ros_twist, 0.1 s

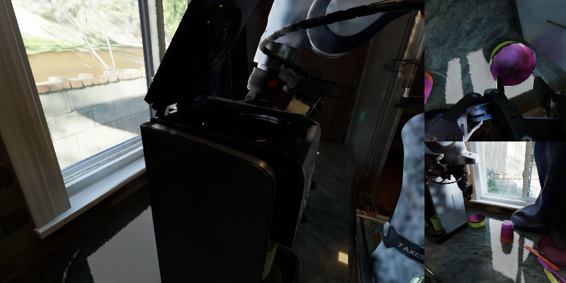R 393 50 237, 25 14 -96, 35 91 23, 40. Camera 240 538 446, 41 -83 -39, -90 -44 0

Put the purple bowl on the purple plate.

twist: {linear: {x: 0.054, y: -0.025, z: -0.133}, angular: {x: 0.17, y: 0.11, z: -0.22}}
gripper: {position: 0.040}
